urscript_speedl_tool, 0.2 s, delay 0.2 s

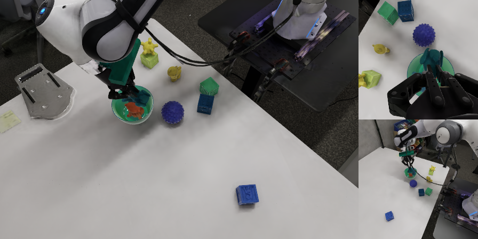R -153 656 423, 38 92 1, -27 13 -95, 15. Camera 826, -1 90 44, 100 1 0

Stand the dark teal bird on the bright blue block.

speedl(in_tool([0.136, 0.054, 0.022, -0.04, -0.31, 0.07]), a=5)
rq_move(254)
